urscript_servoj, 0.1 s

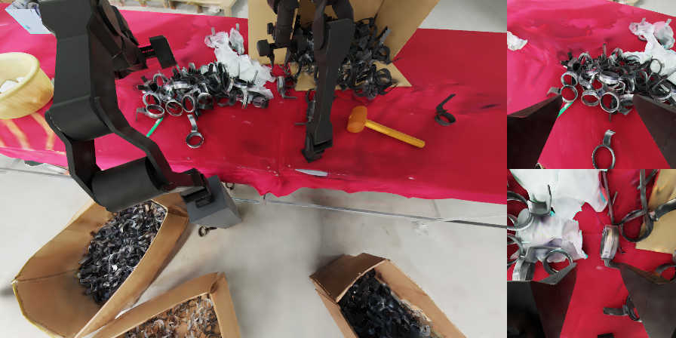R joints -3 117 110 -83 1 8, 390 -254 141, 2 -2 -100, -19 -98 2, 52. L joints 0 71 74 -44 1 1, 354 229 270, 75 -1 -66, -1 -100 0, 86. Camera -187 109 546, 37 -16 -92, -39 -92 0
servoj([-0.0508, 2.0353, 1.9239, -1.4428, 0.0222, 0.1385]) # right
rq_move(101) # right
servoj([0.0069, 1.2335, 1.2830, -0.7742, 0.0155, 0.0117]) # left
rq_move(0) # left

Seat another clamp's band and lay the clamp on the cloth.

servoj([-0.1290, 2.1448, 1.9970, -1.4485, 0.0084, 0.1896]) # right
rq_move(108) # right
